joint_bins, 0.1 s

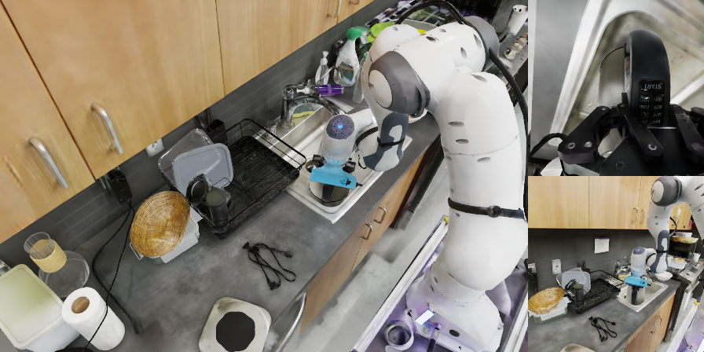R joints -5 33 -26 -132 -85 179 125, 456 -242 87, 16 -35 -92, 91 41 0, 41. Camera 86 558 1052, 42 -50 -76, -76 -64 0

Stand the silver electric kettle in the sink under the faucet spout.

124 132 129 132 134 129 120 30
